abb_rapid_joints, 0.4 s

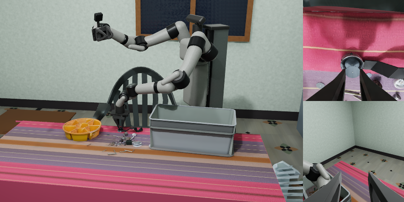R joints -60 16 -14 -75 47 34 -84, 529 43 560, -25 97 3, 96 25 -10, 37. L joints -42 24 -60 -84 -36 20 -75, 486 55 33, 0 -1 -100, -89 46 0, 20. Camera 922 1757 829, -33 -88 -34, -94 35 0
T_ROB_R: MoveAbsJ [-59.8,15.7,-13.6,-74.7,46.7,34.5,-83.9], vmax, fine, tool0;
T_ROB_R: g_MoveTo 37.0;
T_ROB_L: MoveAbsJ [-42.4,23.7,-59.6,-83.7,-36.1,19.7,-74.8], vmax, fine, tool0;
T_ROB_L: g_MoveTo 19.6;

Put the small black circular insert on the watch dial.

T_ROB_R: g_MoveTo 37.6;
T_ROB_L: MoveAbsJ [-42.0,23.3,-59.6,-82.9,-36.5,18.9,-74.2], vmax, fine, tool0;
T_ROB_L: g_MoveTo 16.1;
